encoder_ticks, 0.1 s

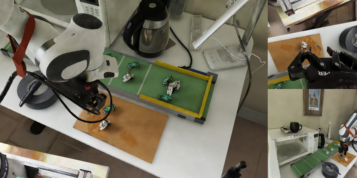R joints -18 -1 -13 -159 3 147 -12, 287 -168 95, -15 12 -98, 38 92 6, 66. Camera -52 -413 818, 51 12 -85, 23 -97 0
1843,2036,1899,243,2077,3721,1909,66

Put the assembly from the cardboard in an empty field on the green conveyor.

1810,2057,1864,252,2098,3756,1833,66
